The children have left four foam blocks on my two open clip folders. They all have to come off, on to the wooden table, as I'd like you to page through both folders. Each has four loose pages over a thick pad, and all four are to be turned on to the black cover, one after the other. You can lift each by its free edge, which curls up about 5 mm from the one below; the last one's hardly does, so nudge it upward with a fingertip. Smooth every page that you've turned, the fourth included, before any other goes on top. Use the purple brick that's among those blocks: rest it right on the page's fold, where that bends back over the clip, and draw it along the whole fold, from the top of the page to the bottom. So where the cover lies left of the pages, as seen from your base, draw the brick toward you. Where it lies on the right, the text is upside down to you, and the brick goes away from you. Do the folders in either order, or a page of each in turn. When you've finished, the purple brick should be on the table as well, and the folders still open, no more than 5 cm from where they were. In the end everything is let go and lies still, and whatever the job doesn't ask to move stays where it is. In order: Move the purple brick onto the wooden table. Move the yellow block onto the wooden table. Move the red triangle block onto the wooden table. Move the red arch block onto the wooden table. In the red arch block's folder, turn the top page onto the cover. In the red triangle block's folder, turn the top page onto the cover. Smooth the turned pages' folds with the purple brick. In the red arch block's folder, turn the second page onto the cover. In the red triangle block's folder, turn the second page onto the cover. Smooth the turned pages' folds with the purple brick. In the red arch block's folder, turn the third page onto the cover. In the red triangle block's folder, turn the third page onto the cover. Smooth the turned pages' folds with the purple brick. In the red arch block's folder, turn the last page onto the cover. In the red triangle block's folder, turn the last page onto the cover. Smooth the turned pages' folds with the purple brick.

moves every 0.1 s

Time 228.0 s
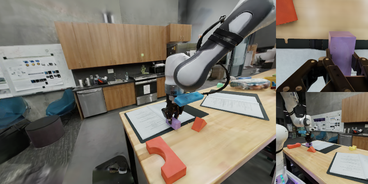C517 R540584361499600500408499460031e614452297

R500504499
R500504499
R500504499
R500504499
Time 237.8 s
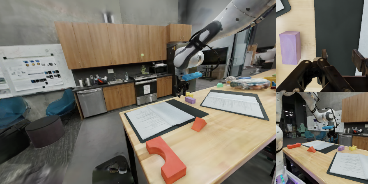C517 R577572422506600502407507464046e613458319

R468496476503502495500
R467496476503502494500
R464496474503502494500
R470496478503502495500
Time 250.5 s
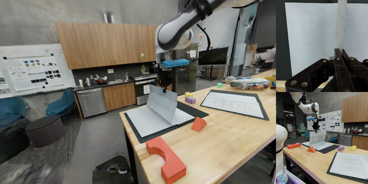C517 R537547387502600498408501461002e614453301

R503502504
R503502504
R503502504
R502501503
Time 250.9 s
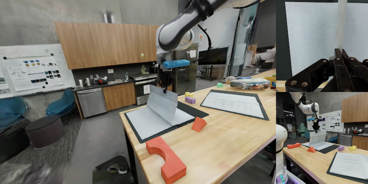C517 R537548387501600499408501461002e614453301

R501499503
R499499502
R499499502
R498499502
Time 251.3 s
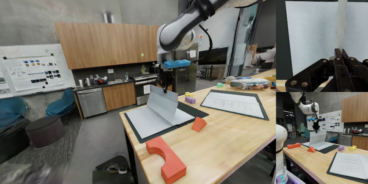C517 R538548388500600500408500461002e614453300

R498499502
R499500501
hold
R511506506498501506540
R523513511495501511540
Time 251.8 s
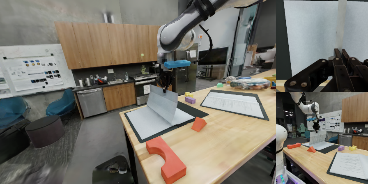C517 R538548389497600500408497462009e615453300

R532517513494501513540
R539523512493501514532
R538526509493500514523
R536529506493500515514
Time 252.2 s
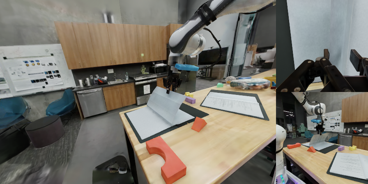C517 R549554395481598494409480464042e618453300

R525522501495499510506
R522525501495499509500
R520528501495499509500
R523534504495499510500
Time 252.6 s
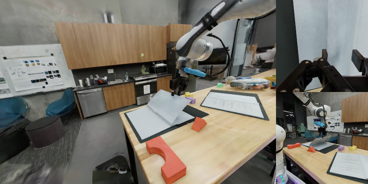C517 R557560397470595490412468465045e619453302

R520531504496499507500
R520535506496499506500
R518537506496499505500
R519542507496499505500
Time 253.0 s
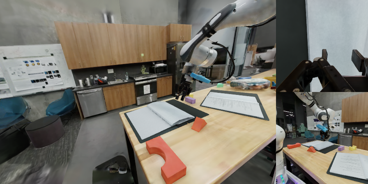C517 R564569399463592487415461466045e619454306

R515535506496499503500
R522521509497499500500
R528507512499499498500
R531497515
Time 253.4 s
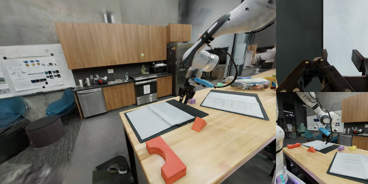C517 R572575402461591487415459466045e619455310

R530480509503497491500
R526466500505496484500
R528469490506494481500
R533478484506494482500
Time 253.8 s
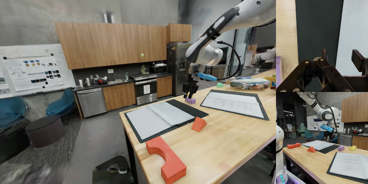C517 R582568406474596494413474459045e621454306

R535491480505494484500
R542502478505494485500
R546508480506494485500
R546509482507495486500
